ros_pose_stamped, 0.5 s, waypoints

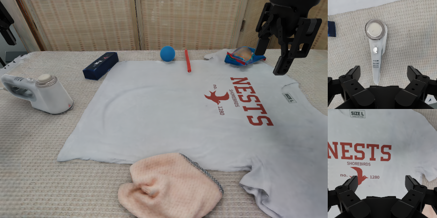R 444 -236 166, -2 0 -100, -100 0 2, 85. L 503 389 184, 1 0 -100, -96 27 -1, 85. Camera 102 -15 346, 74 1 -67, -1 -100 -3
right_pose: {position: {x: 0.4445, y: -0.2361, z: 0.1664}, orientation: {x: 0.709, y: -0.706, z: -0.009, w: 0.005}}
right_gripper: {position: 0.0848}
left_pose: {position: {x: 0.5031, y: 0.3894, z: 0.1842}, orientation: {x: -0.606, y: 0.795, z: -0.002, w: 0.002}}
left_gripper: {position: 0.0848}

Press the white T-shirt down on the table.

right_pose: {position: {x: 0.4446, y: -0.2360, z: 0.1665}, orientation: {x: 0.709, y: -0.705, z: -0.009, w: 0.005}}
right_gripper: {position: 0.0850}
left_pose: {position: {x: 0.5034, y: 0.3881, z: 0.1837}, orientation: {x: -0.607, y: 0.795, z: -0.002, w: 0.002}}
left_gripper: {position: 0.0850}
